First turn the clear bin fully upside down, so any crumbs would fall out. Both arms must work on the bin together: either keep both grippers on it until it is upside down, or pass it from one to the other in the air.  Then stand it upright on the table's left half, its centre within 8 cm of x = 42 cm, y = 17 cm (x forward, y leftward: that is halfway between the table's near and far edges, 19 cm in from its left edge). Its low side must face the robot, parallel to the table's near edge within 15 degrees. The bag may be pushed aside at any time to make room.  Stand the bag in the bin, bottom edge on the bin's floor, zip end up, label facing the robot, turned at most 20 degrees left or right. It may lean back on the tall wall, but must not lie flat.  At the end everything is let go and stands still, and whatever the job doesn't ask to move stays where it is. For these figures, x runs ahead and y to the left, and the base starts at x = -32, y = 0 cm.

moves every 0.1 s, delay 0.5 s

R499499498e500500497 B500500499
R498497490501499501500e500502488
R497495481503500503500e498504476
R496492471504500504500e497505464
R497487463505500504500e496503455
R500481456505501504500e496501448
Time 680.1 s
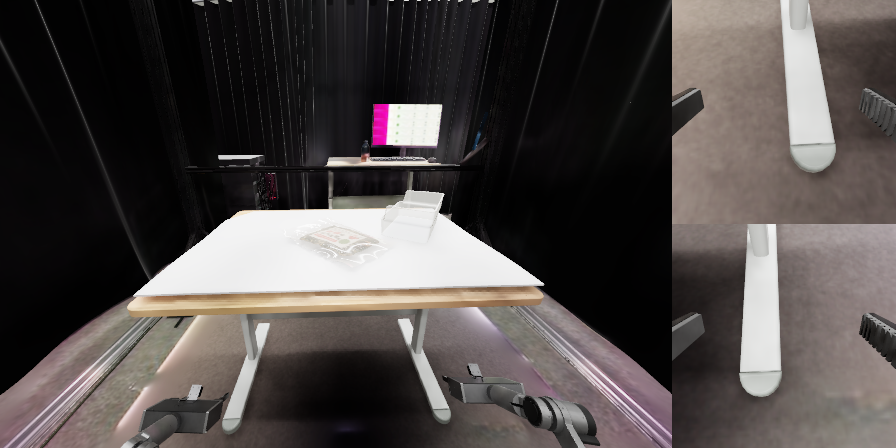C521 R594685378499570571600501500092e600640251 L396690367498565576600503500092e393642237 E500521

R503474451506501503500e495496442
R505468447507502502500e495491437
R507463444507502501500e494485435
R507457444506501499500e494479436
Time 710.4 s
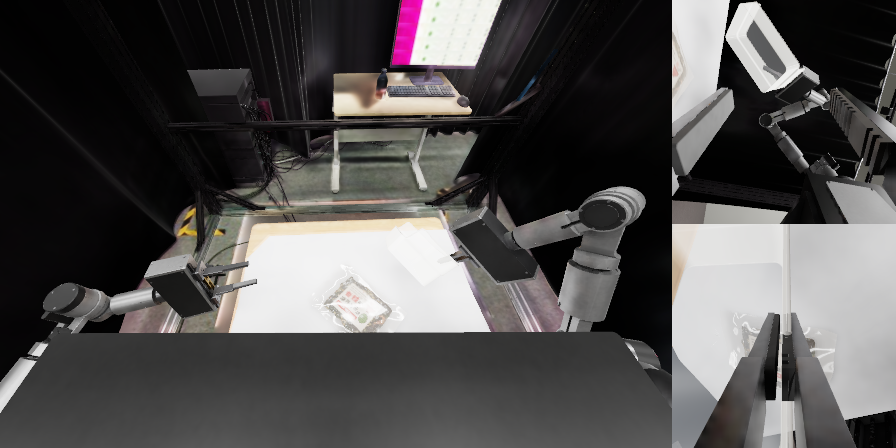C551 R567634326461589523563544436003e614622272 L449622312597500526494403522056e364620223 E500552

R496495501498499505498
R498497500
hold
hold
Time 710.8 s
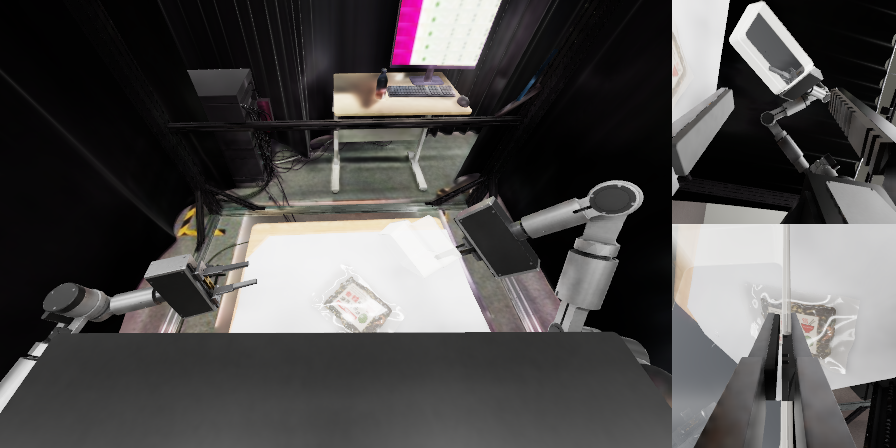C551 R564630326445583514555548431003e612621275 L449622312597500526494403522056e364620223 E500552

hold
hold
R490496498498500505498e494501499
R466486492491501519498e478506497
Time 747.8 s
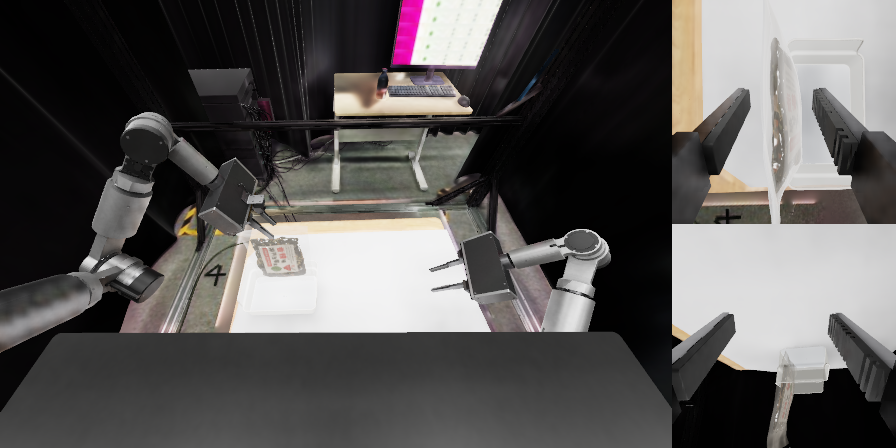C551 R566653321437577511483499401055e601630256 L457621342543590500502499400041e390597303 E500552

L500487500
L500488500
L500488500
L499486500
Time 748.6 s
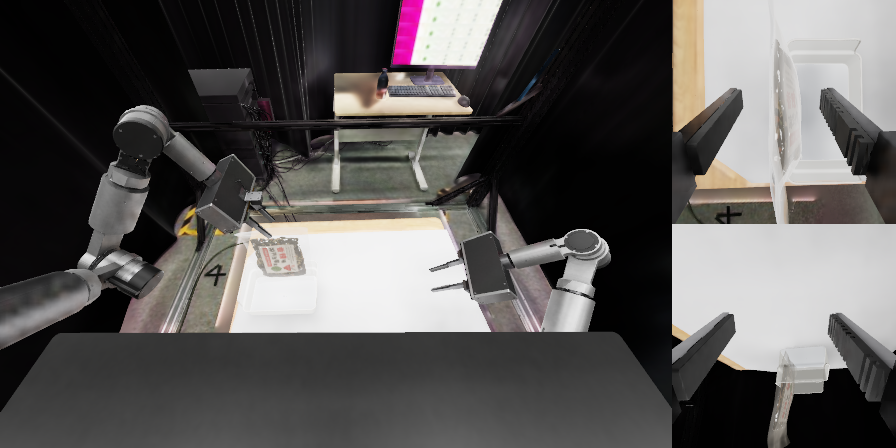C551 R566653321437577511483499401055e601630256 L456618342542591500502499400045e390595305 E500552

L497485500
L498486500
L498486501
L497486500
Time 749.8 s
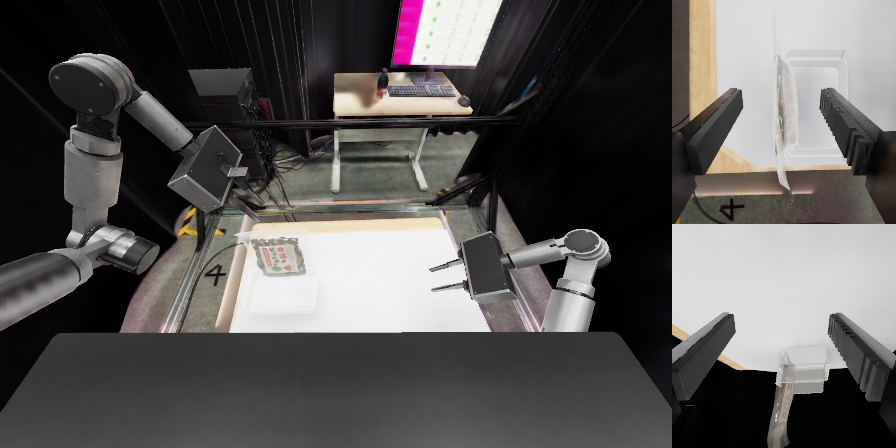C551 R566653321437577511483499401055e601630256 L453601342542591500502499400046e390584310 E500552

hold
hold
hold
hold
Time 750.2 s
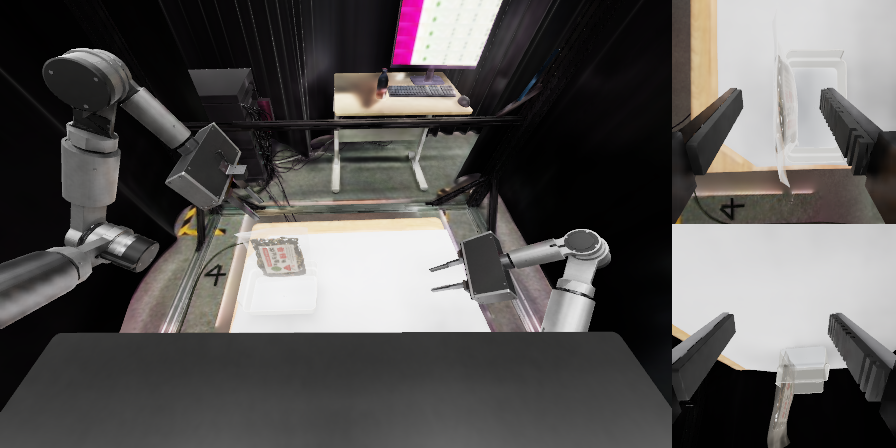C551 R566653321437577511483499401055e601630256 L453600342542591500502499400046e390583311 E500552

hold
hold
hold
hold
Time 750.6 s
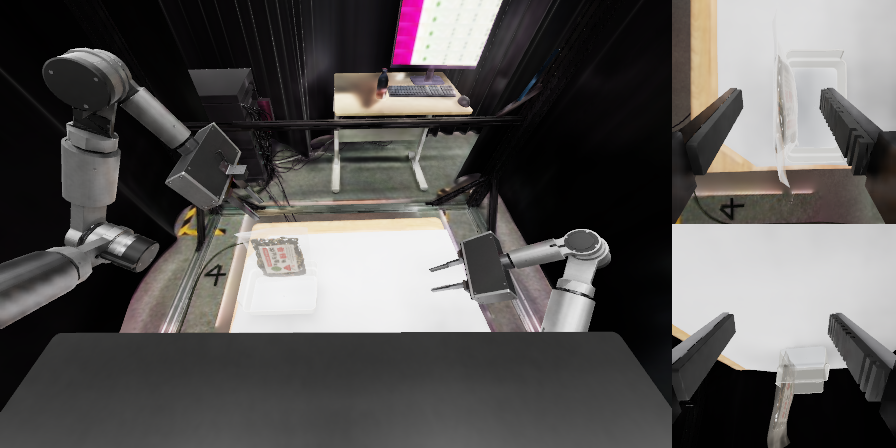C551 R566653321437577511483499401055e601630256 L453600342542591500502499400046e390583311 E500552

hold
hold
hold
hold
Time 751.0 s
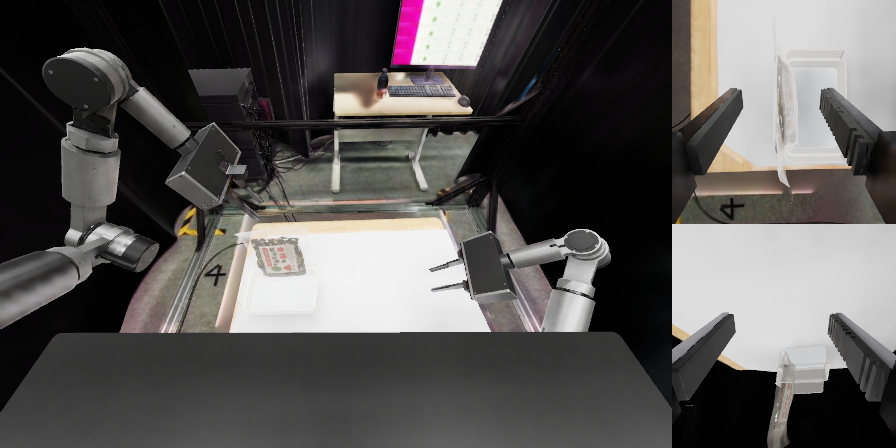C551 R566653321437577511483499401055e601630256 L453600342542591500503499400046e391583311 E500552

done
